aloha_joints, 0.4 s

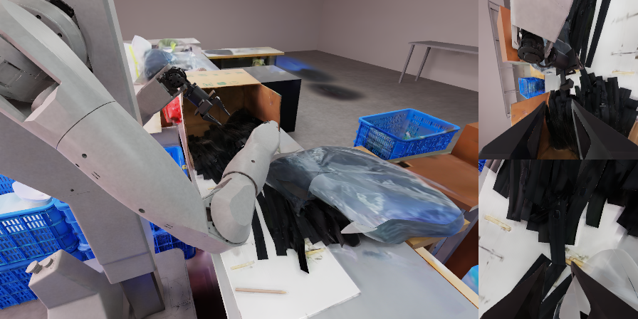R joints -38 -24 61 87 24 -23 80, 503 48 51, -16 31 -94, 90 43 -1, 40. L joints -9 20 -16 -144 -75 23 81, 410 102 274, 67 -27 -69, -71 3 -70, 43. Camera 174 -689 628, 30 79 -54, 94 -35 0
[-0.156, 0.348, -0.285, -2.511, -1.303, 0.400, 1.409, 0.48, -0.668, -0.410, 1.068, 1.515, 0.421, -0.405, 1.400, 0.45]

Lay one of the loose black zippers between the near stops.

[-0.158, 0.346, -0.281, -2.508, -1.299, 0.405, 1.403, 0.48, -0.680, -0.411, 1.091, 1.516, 0.406, -0.409, 1.391, 0.46]
